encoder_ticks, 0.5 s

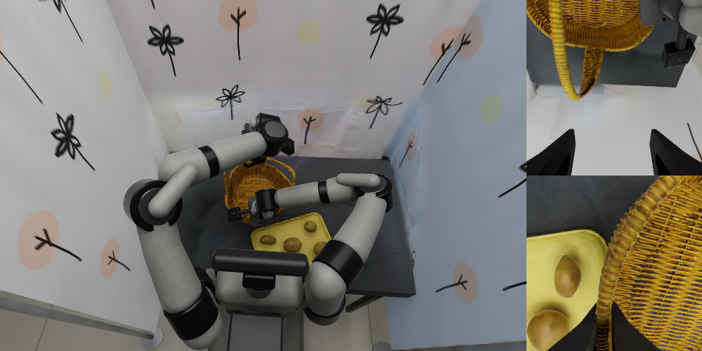R joints -82 28 -92 -126 41 63 -18, 276 22 158, 9 9 -99, 96 25 11, 7. L joints -134 28 -93 -98 36 56 -87, 347 60 437, 0 27 -96, -100 -6 -1, 50. Camera -157 -1 1197, 51 1 -86, 7 -100 2
1116,2369,997,616,2518,2769,1842,7,520,2366,993,928,2458,2680,1057,50

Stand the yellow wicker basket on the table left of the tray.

1186,2271,1026,590,2632,2875,1989,0,496,2356,969,943,2496,2654,1079,50
